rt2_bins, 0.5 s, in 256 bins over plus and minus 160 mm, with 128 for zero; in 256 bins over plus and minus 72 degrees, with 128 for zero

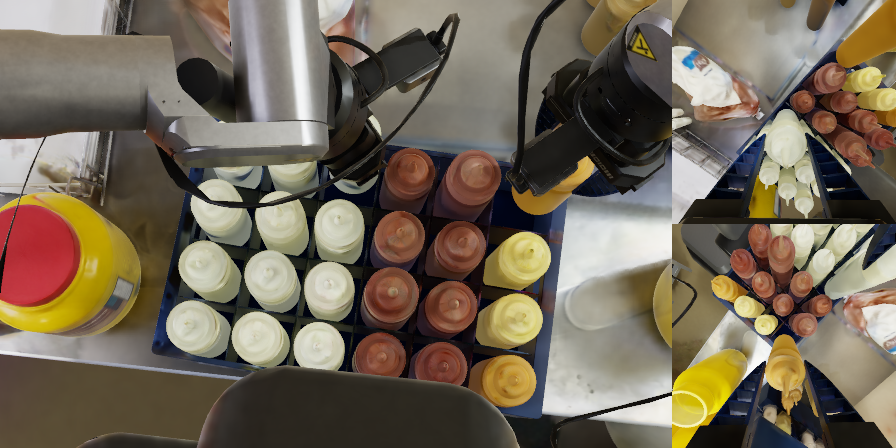R 379 -213 294, -12 14 -98, 76 65 0, 55. L 392 -5 268, 16 -21 -96, -75 -66 2, 55. Camera 126 -13 1169, 19 2 -98, 10 -100 0

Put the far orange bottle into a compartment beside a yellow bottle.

0 128 128 110 128 128 128 152 128 128 128 128 128 128 153
